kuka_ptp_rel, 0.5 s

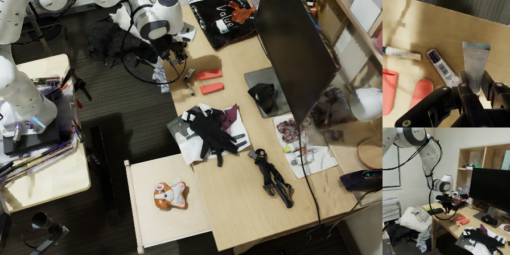R joints 11 35 -2 -114 2 154 -5, 619 94 88, 7 1 -100, -23 97 0, 22. Camera 400 -790 1202, 13 43 -89, 95 -31 -1

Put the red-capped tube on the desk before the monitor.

PTP_REL {A1 0.63, A2 4.83, A3 0.23, A4 1.89, A5 0.87, A6 2.81, A7 -0.34}
GRIP(6.0)
